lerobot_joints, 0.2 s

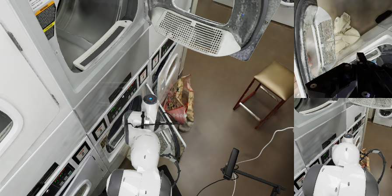R joints -8 -12 -27 -142 -7 133 -29, 369 -257 1025, 2 1 -100, 5 100 1, 0. Camera -129 -7 2260, 48 -23 -84, -43 -90 0
{"j1.pos": -8.4, "j2.pos": -12.0, "j3.pos": -26.6, "j4.pos": -142.1, "j5.pos": -6.5, "j6.pos": 132.7, "j7.pos": -28.7, "grip.pos": 0}

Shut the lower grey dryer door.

{"j1.pos": -8.7, "j2.pos": -6.3, "j3.pos": -29.0, "j4.pos": -139.0, "j5.pos": -3.4, "j6.pos": 135.4, "j7.pos": -32.7, "grip.pos": 0}
